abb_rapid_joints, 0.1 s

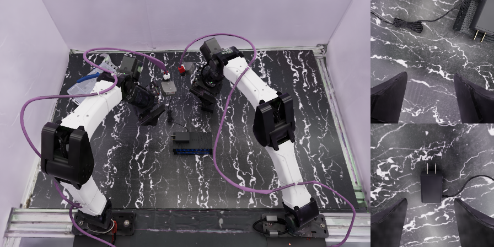R joints 28 140 133 -65 -17 -41, 449 -38 75, 12 39 -91, 95 -32 -1, 61. L joints -15 98 80 -53 27 50, 339 154 127, 16 -52 -84, -95 -32 2, 61. Camera -171 13 959, 50 3 -87, 1 -100 -3
T_ROB_R: MoveAbsJ [27.7,140.0,132.8,-65.3,-17.1,-40.6], vmax, fine, tool0;
T_ROB_R: g_MoveTo 61.3;
T_ROB_L: MoveAbsJ [-15.3,98.4,80.3,-52.6,27.1,50.2], vmax, fine, tool0;
T_ROB_L: g_MoveTo 60.9;

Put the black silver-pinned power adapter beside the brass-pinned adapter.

T_ROB_R: MoveAbsJ [27.6,139.5,132.5,-64.9,-17.1,-40.9], vmax, fine, tool0;
T_ROB_R: g_MoveTo 60.8;
T_ROB_L: MoveAbsJ [-12.9,97.9,82.3,-53.9,27.4,50.4], vmax, fine, tool0;
T_ROB_L: g_MoveTo 61.3;
